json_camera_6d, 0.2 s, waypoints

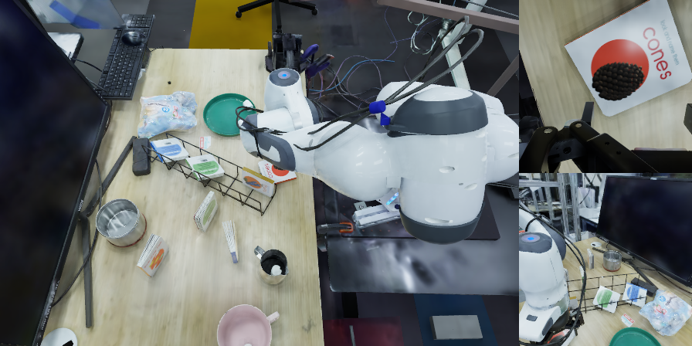R 55 -58 1106, 0 48 88, -99 -15 8, 85. Camera 972, 0 -50 -87
{"arm": {"position": [0.055, -0.058, 1.106], "rotation": [-0.172, 0.862, -0.476, -0.985, -0.152, 0.082], "gripper": 0.085}}

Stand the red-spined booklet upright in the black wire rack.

{"arm": {"position": [0.057, -0.049, 1.100], "rotation": [-0.404, 0.796, -0.451, -0.914, -0.369, 0.167], "gripper": 0.086}}
